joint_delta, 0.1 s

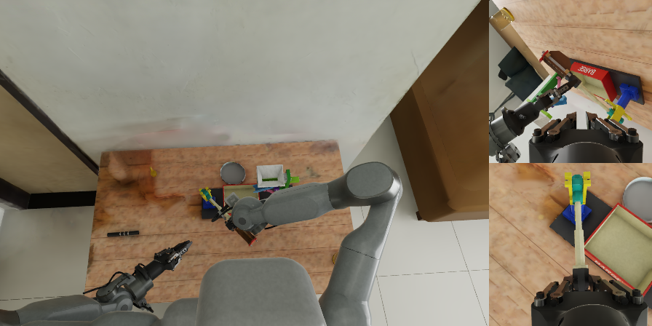R joints 47 66 -97 117 143 -23 41, 377 12 113, 20 19 -96, 67 -74 -1, 25. L joints 75 16 24 -137 87 36 -11, 281 161 198, 63 -67 -38, 37 70 -62, 16. Camera 48 -18 1272, 44 -2 -90, -4 -100 0

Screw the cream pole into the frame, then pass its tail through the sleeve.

R500506502492506497500475 L500500500500500500500499
